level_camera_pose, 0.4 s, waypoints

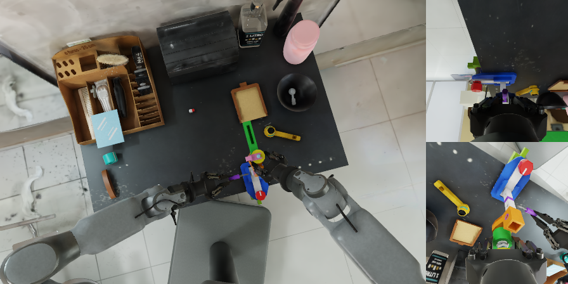R 146 980 66, -39 83 39, -71 -1 -70, 41. L 72 1071 0, 82 53 23, -26 -2 96, 13. Camera 1150, 1 99 12, 100 -1 0
R537745267461583539429499430041 L518768250582553523474498596013

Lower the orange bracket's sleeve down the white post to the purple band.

R537745267461584539428499431027 L518768250582553523474498596000
